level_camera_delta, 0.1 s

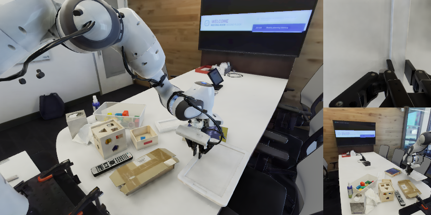R 156 545 589, 1 100 -2, -78 2 63, 23. Camera 643, -1 45 89, 100 2 0

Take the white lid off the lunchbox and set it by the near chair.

R508552507502500499477
